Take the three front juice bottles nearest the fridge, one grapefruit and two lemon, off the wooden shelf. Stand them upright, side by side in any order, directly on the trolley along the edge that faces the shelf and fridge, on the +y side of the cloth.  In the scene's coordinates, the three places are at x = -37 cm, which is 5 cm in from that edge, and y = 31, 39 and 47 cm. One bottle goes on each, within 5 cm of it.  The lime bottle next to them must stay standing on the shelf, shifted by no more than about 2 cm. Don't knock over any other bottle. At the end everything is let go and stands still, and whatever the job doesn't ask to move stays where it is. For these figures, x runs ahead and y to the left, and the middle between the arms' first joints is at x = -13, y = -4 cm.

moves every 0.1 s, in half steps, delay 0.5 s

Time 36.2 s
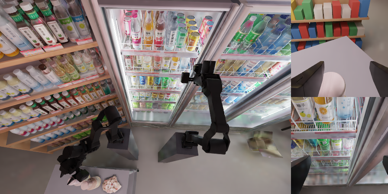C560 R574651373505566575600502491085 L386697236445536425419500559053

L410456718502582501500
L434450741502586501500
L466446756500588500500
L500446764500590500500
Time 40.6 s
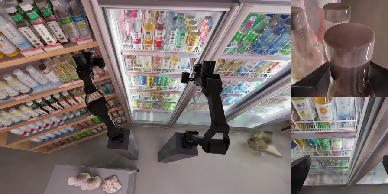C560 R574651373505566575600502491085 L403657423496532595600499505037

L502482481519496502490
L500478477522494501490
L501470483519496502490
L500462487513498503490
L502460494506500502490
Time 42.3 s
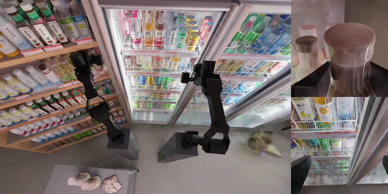C560 R574651373505566575600502491085 L403644417491521597599498510036

L502490484499498502490
L502488481
L500486480499498502490
L501486483
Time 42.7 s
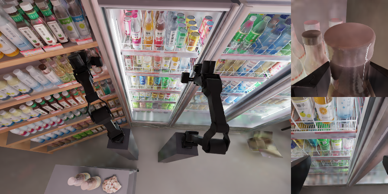C560 R574651373505566575600502491085 L403643411489525596599498512036

L501484486
L503482487499500502490
L501484488
L502480484499498502490
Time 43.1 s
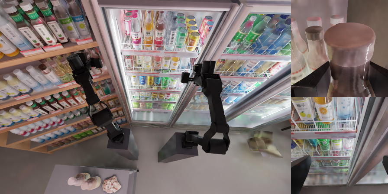C560 R574651373505566575600502491085 L403643407488528595599498513036

L501478478
L504472475500498500490
L503474477499498502490
L501480486
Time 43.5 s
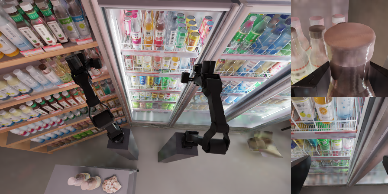C560 R574651373505566575600502491085 L403642405487530595599498514036

L499486494
L501488498
L501490498
L501490498
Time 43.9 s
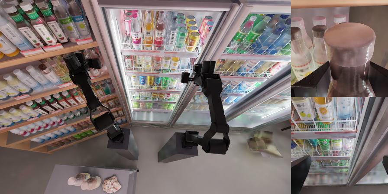C560 R574651373505566575600502491085 L403639401486532594599498516036

L501492498
L500494500
L500496500
L500496500
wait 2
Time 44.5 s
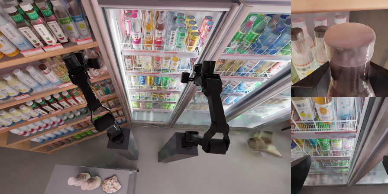C560 R574651373505566575600502491085 L403638399485532594599499516036

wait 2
L490504497500496500490
L463518492500488500490
L422538481498474499490
L381558465498462499490
L352576440496452499490
L329590410496442499490
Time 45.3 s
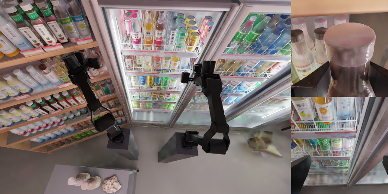C560 R574651373505566575600502491085 L403637399485531594599499516036

L321602376496432499490
L324612338497426500490
L338616301497420500490
L365620269497416498490
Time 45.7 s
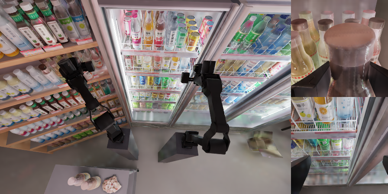C560 R574651373505566575600502491085 L386645394467532589594499534036

L400618242497414498490
L441614224496412499490
L485604219497414500490
L528596229497416500490
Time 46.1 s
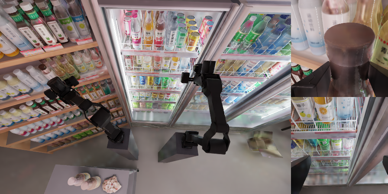C560 R574651373505566575600502491085 L351665366430534563568502574036

L564586247497418500490
L593572276497422500490
L611558305497428500490
L618544341497436500490
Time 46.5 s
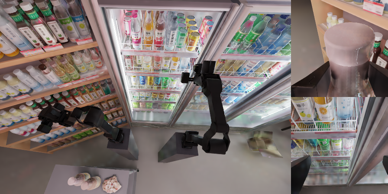C560 R574651373505566575600502491085 L334688314407535512514504599036

L616536374498446499490
L600526408498456499490
L578518437498468499490
L548510466498480499490
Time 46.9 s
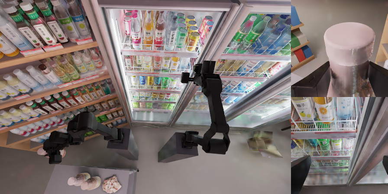C560 R574651373505566575600502491085 L348703265415533460460507591036

L521506489500492500490
L506504499
hold
hold
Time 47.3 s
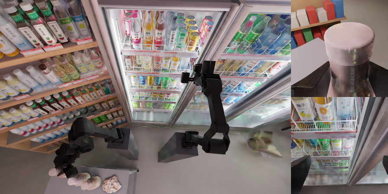C560 R574651373505566575600502491085 L369709242434532432431508572036

hold
hold
hold
hold
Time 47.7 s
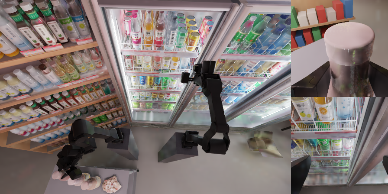C560 R574651373505566575600502491085 L373709239437532429427508568036

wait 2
L500510500
L502524501
L500526500
L500526500500500497490
L499520502
L500516500
L500508500500500500519
L498500499499500502519
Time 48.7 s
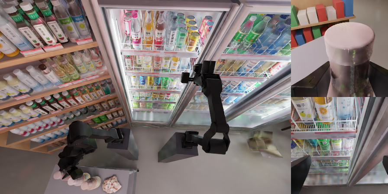C560 R574651373505566575600502491085 L373712239438532429427509568036

L500500500500500500518
hold
hold
L502504501
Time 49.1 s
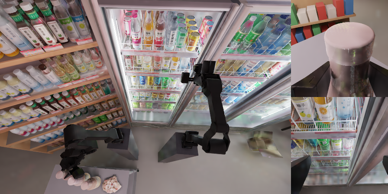C560 R574651373505566575600502491085 L374716240438533429427509568036

hold
hold
L500490500
L500478500
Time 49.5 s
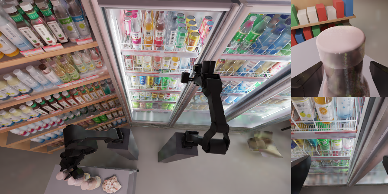C560 R574651373505566575600502491085 L373716239438532428427509567053

L500472500
L502472501
L500472500
L500470500
L500470500
L498470499
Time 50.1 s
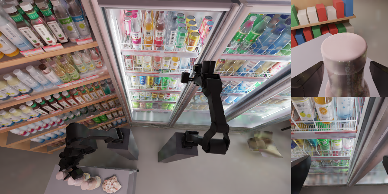C560 R574651373505566575600502491085 L373713239438532428427509568053

L498470499
L500470500
L500470500
L498470499
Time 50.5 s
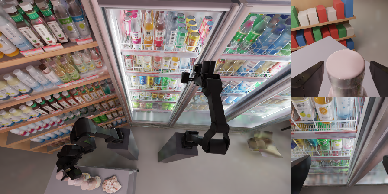C560 R574651373505566575600502491085 L373707239438532428427509567053

L498470499500500500533
L500470500500500500533
L500470500500500500519
L500470500
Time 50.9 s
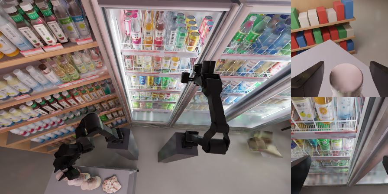C560 R574651373505566575600502491085 L373702239438532428427509567053

L500482500
L500492500
hold
hold
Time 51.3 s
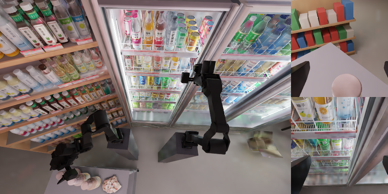C560 R574651373505566575600502491085 L373696239438533429427509568087

hold
hold
hold
hold
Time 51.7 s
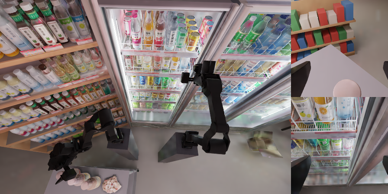C560 R574651373505566575600502491085 L373693239438533429427509568085

hold
hold
hold
hold
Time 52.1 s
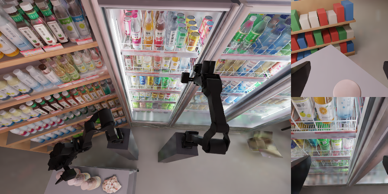C560 R574651373505566575600502491085 L373693239438533429427509568085

hold
hold
